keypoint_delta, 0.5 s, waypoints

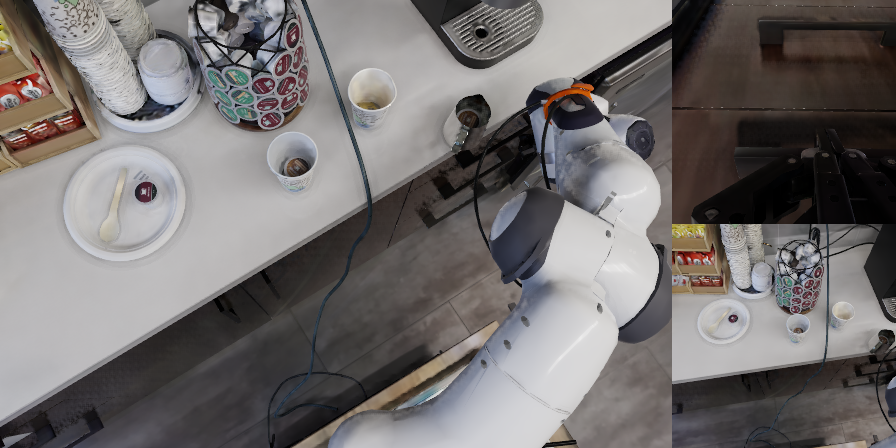R 415 1200 520, -24 89 39, -85 0 -52, 3. Camera 1086, 0 96 26, 100 0 0

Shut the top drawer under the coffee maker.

R525396428558501537440501462
